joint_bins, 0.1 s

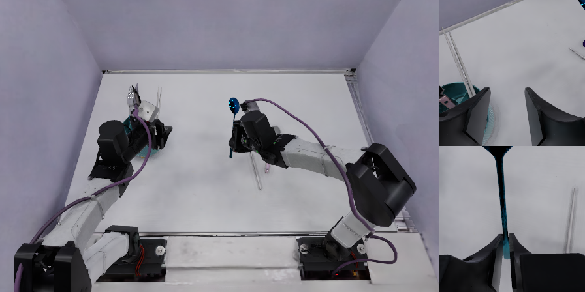R joints 42 96 57 2 7 30, 338 -9 101, 66 43 -62, 27 -90 -33, 7. L joints -5 59 30 17 25 7, 340 210 203, 84 -50 -20, -51 -86 -3, 46. Camera -110 43 857, 50 -1 -87, -1 -100 0

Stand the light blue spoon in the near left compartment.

129 131 126 143 123 119 0 127 126 123 137 131 125 130
